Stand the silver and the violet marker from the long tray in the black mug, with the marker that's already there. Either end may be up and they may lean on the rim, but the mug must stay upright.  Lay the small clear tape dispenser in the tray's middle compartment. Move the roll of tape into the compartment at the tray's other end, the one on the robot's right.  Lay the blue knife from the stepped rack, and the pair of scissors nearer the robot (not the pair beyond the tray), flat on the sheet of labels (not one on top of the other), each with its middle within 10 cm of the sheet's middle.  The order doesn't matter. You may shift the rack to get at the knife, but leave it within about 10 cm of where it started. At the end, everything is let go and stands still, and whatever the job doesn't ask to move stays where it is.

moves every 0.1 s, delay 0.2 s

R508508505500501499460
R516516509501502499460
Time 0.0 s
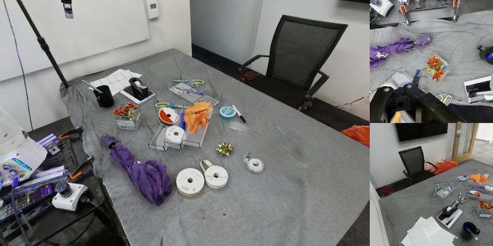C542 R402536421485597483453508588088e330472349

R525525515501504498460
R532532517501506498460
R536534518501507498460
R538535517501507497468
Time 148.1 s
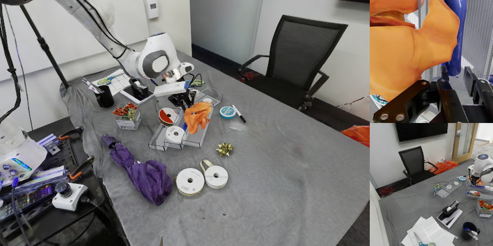C542 R496639421528596491409529529026e401502384

R508514503
R508512503
R509510503
R509509503
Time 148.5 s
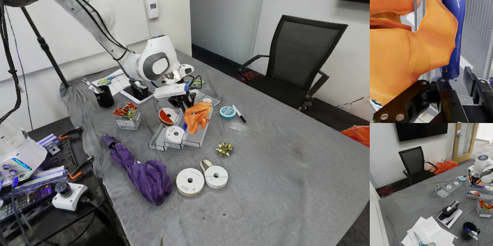C542 R496640420528596491409529529026e401503384

R509509504
R509509504
R509509504
R509508504
R507506503
R505504502
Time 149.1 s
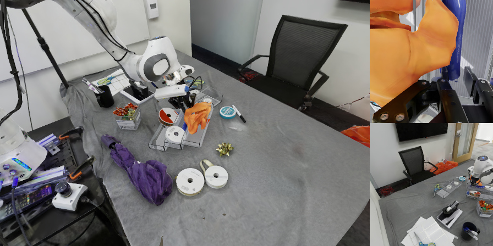C542 R497641421528596491409529529026e402504384

R502503501
R500502500
R499502499
R499502499
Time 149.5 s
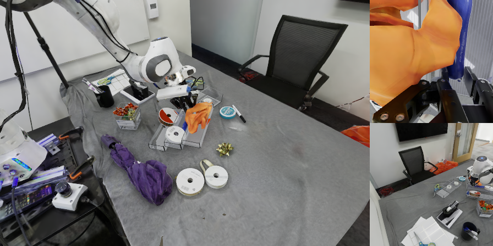C542 R498642421528595492409530529026e403506385

R496502500
R494502501
R491501501
R489501502
R486501503
R484501504
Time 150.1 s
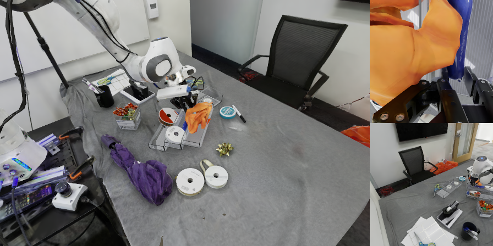C542 R498642421529595491409530529026e403506385

R484501503
R485501501
R486501499
R487500498
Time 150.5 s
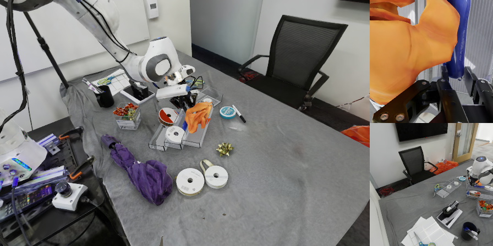C542 R498642423529595491409530529026e403506385

R488500497
R488500497
R488500497
R488500497
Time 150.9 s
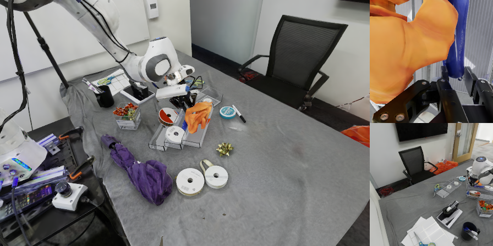C542 R498643423529595491409530529026e403506386

R486499498
R485499498
R483498499
R481498499
R481498499
R482498498
R484498497
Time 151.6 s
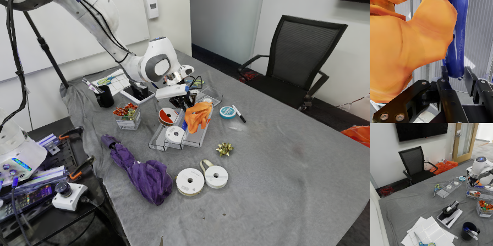C542 R497643423529595492409531529026e402506386

R485498497
R485498497
R485498497
R485498497
R485498497
R488497497500500503508
R491497497500500503508
R494496497500500504505
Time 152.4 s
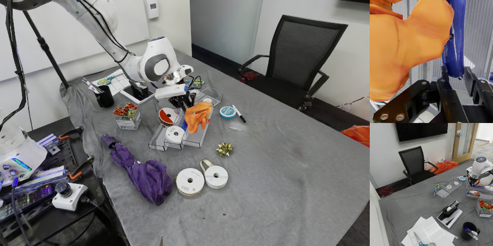C542 R497642424529595492409531529027e402506386

R496496497500500504500
R499495497500500505500
R502495498500500505500
R503496498500499505500
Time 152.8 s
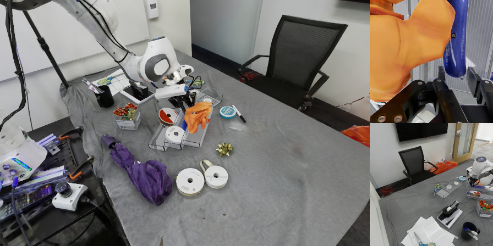C542 R497642424529595492409530529034e402506386

R505497500500499505500
R503498500500499504500
R501498500499499504500
R499499500499499503500
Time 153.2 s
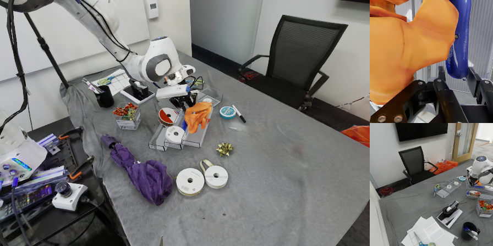C542 R498642423528596493409529530033e403506384

R499500500499499503500
R498501500499499503500
R498501500499499503500
R498501500499499503500
R498501500499499503500
R498501500499499503500
R498501499500499503500
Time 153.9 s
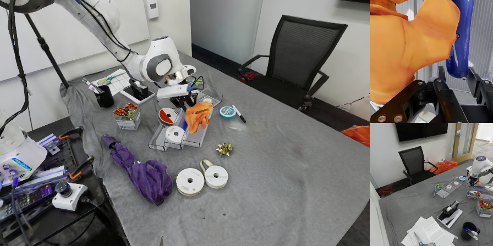C542 R498642423527596492409528530033e404506384

R498501499
R498501499
R498501499
R498501499
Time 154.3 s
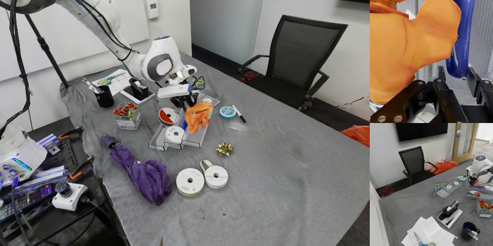C542 R498643423526596492408527529033e404507384

R498501499
R498501499
R498501499
R498501499500500501467
R498501499500500501467
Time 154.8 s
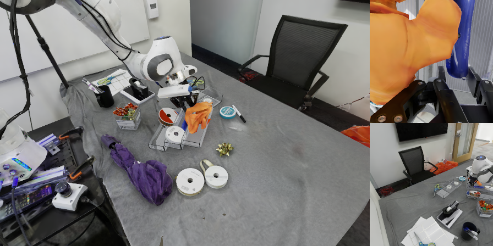C542 R498643423525596493408526529033e404507384

R499501499500500500469
R500500499500500500473
R500500499500500500473
R500500499500500500473
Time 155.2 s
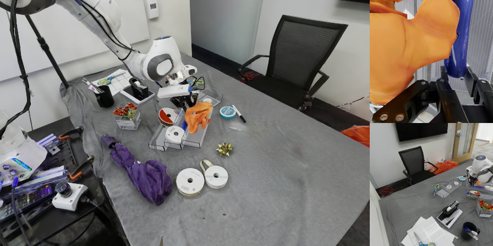C542 R498643424525597493408526529028e404507384

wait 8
R497497503
R494493508
R493484509
R492476509
R485467510
R480458509
R471444509
R463434509
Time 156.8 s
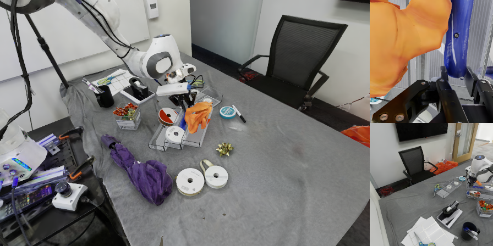C542 R495641426523597493407524528028e403505384

R456423514500503498490
R465437509500504498490
R463434511500505497490
R464446515500507497490
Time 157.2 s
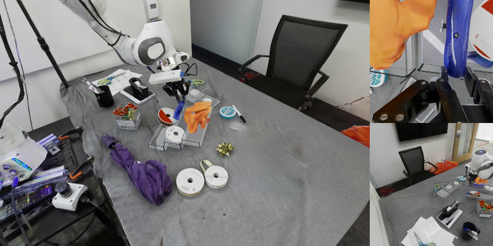C542 R488628431523597493407524527028e396497383

R463454521500509498490
R462461526501510498490
R463472529501510497490
R463481530501511497490
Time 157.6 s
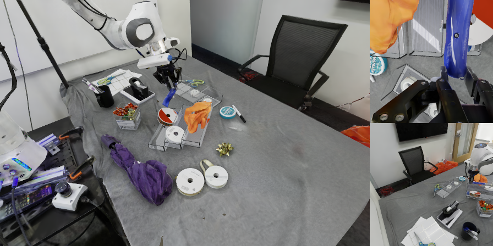C542 R479616437522597491408524531028e387489382

R464487530501511497490
R473489522501509497490
R475489522500509496490
R475490524500510496490
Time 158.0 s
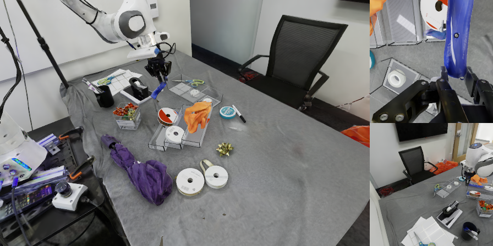C542 R468614447521597489411523538028e382487385

R473491528500510496490
R479490525500508496490
R480491527500508496490
R481492529500509495490
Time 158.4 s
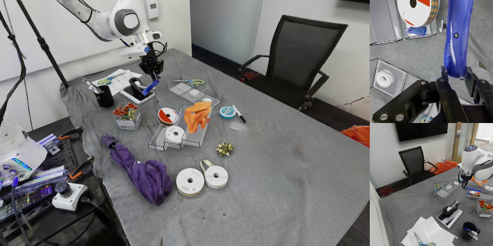C542 R458615455520597488414523545028e380487388

R480493534501510495490
R485493530501509495490
R485493531500509495490
R484494533500510496490
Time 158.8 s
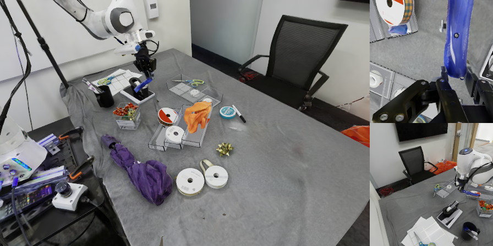C542 R449616463519597486417523551028e378488391

R481494537500510496490
R486494532501508496490
R484494533501509496490
R482495534501510496490
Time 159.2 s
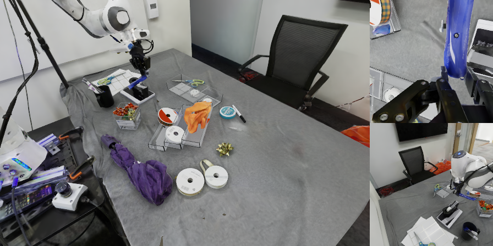C542 R441617471518597484421524556028e376490396

R479495538501511496490
R483494533501509496490
R482494535501509496490
R481495536501510497490
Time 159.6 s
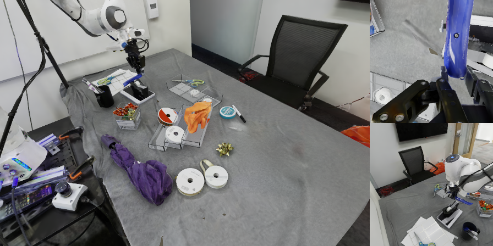C542 R433618479518597483425525561028e375492400

R478495539501511497490
R483495534501509497490
R481495535501510497490
R480495537501510497490
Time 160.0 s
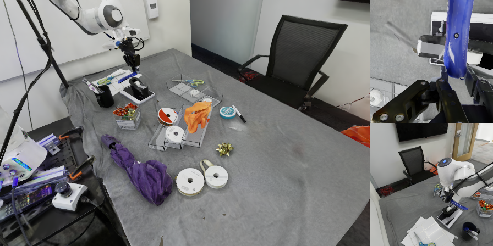C542 R425620488517597481429525566028e374496405

R477496541501511497490
R482495535502509496490
R481495537502510496490
R480496537501510497490
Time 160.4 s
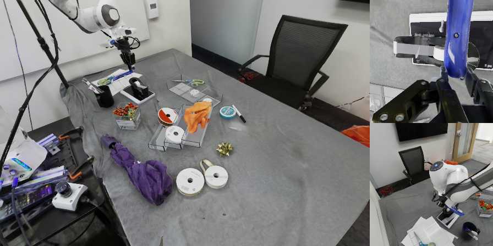C542 R417621497516597480434525571028e372500410

R477495541501511497490
R482495536501509497490
R481498537502509496490
R480502538502509496490
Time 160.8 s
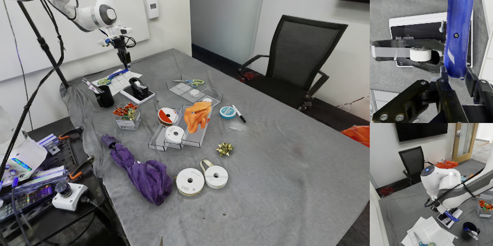C542 R409622505514597479439526575028e370505416

R477504541502510497490
R483501534501508497490
R486509532501506497490
R488516531502505496490
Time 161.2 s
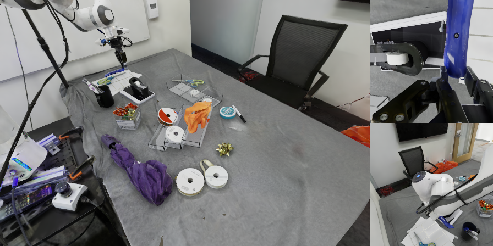C542 R401625513513597478444526579028e368512421

R487524532502505496490
R490519528502504496490
R490521527502503496490
R492521526502503496490
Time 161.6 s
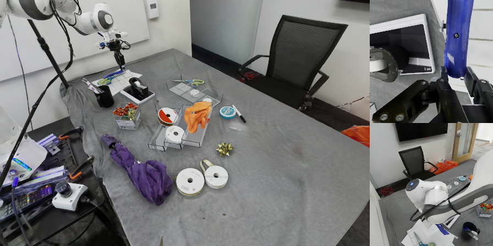C542 R396633520512597477446526580028e366520426

R495516523502503496490
R499516519501503496490
R502513516501503496477
R504511514502503495486
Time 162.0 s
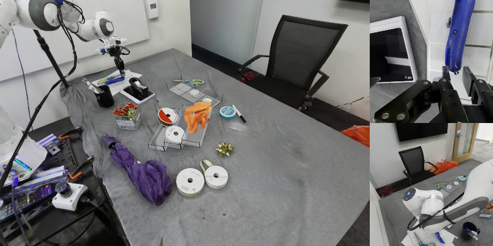C542 R392642524512597477446525580018e365529430

R504508513502503495500
R500500500500500500500
R500500500
R501496501
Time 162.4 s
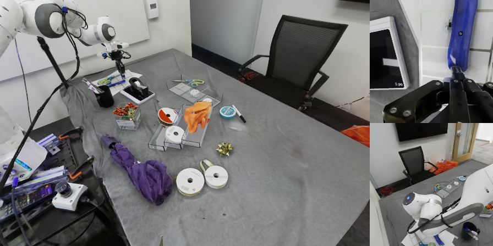C542 R391648524511597476446526580000e365535432

R502494502
R502492503
R501492503
R499488502504500500540
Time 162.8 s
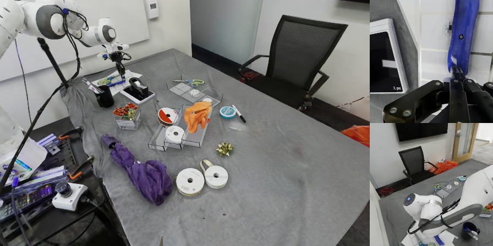C542 R391650524510596476446526580000e365536432

R496484500508500501540
R491484496512500504540
R486486490515501505536
R483489484515501506527
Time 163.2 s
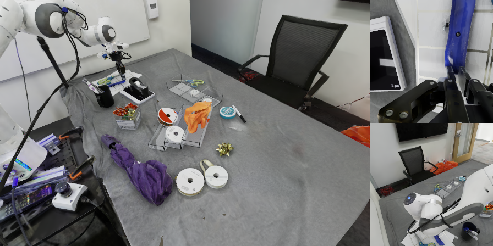C542 R390649525509597480446522581016e366533431

R481492479515501506518
R483496479512501504510
R486499481509500503500
R491502485505500501500
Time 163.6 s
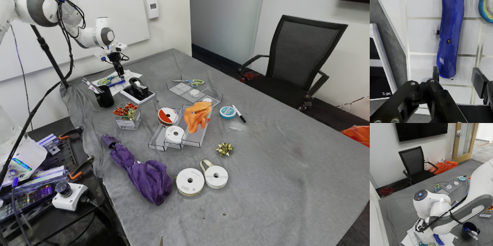C542 R387648525503600494445506583047e369523427

R493502489503501500500
R496501494
R498501496
R499502498
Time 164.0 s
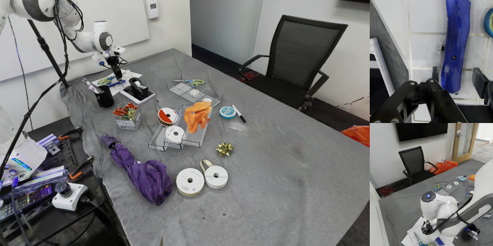C542 R384651521501600498445502583048e370519425

R500502498503501499500
R500503498503501499500
R501502499
hold
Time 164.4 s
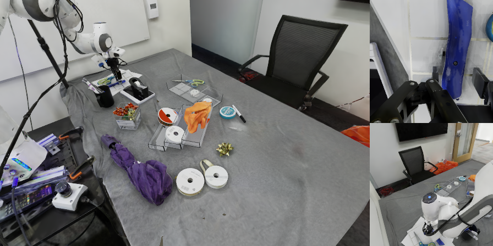C542 R383652520501600498444502583048e370519425

R502499501
R502499501
R502499501
R502499500
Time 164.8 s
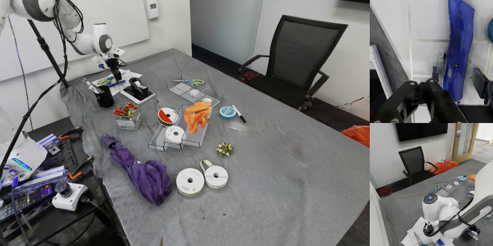C542 R383653520500600499444501583048e370519425

R502498499
R501497499
R500497499
R500497499
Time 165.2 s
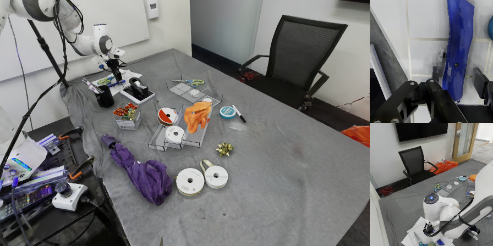C542 R384653520501600501445500583048e370519425

R500498499
hold
hold
hold
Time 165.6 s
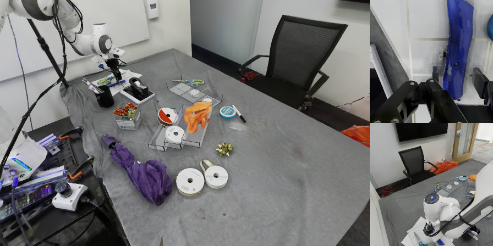C542 R384652520501600501445500584048e370518424

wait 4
R501502501
R500504501
R500506501
R500508501
R500508501
R500507502
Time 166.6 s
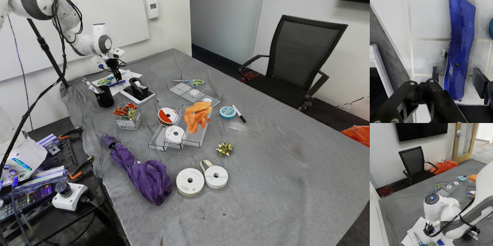C542 R384653519502600500445501584048e370518424

R499506503500500501460
R499506503500500501460
R499506503500500501460
R499506503500500501464
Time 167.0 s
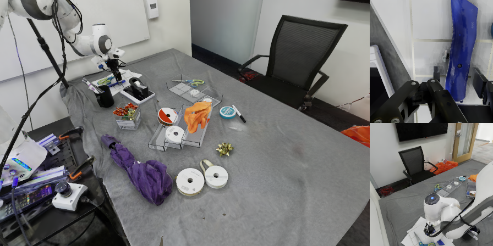C542 R384653519502600500445501584041e370518424

R499506503500500501471
R499506503500500501471
R499506503500500501471
R499506503
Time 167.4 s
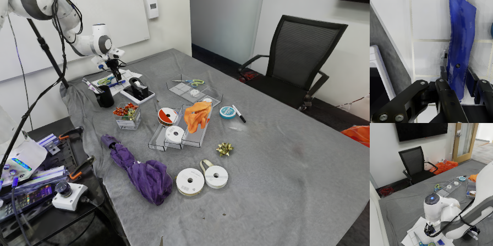C542 R384653519502600500445501584029e370518424

R499505503
R499505503
R499505503
R499505503
R499505503
R499505503
R499505503
R499505503
R499505503
R499505503
R499505503
R500498504
R500491505
R501486507
R502481508
R503484509
R503488509
R502494506
R501499504
